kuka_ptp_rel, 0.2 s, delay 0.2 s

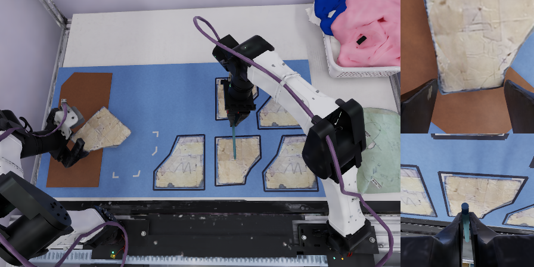R joints 36 128 117 -78 -8 33, 308 -30 93, -9 13 -99, 5 -99 -14, 6. L joints 42 85 56 -56 39 89, 244 423 80, 46 -42 -78, -73 -68 -6, 77. Camera 4 6 849, 33 7 -94, 3 -100 -7

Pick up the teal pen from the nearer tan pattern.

R: PTP_REL {A1 1.17, A2 -1.47, A3 -1.07, A4 5.23, A5 -3.03, A6 0.09}
R: GRIP(0.0)
L: PTP_REL {A1 -1.50, A2 -6.62, A3 -4.66, A4 3.37, A5 -1.59, A6 -9.42}
L: GRIP(71.2)
